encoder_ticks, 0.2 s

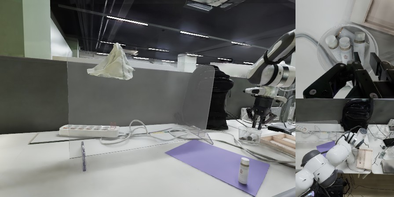R joints -65 54 25 -77 -17 129 -135, 526 -530 97, 10 4 -99, -99 -9 -10, 24. Camera 47 317 297, 92 -39 -10, -38 -92 5
1311,2663,2329,1168,1853,3515,513,24

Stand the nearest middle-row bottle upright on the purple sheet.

1312,2663,2329,1170,1852,3515,512,25
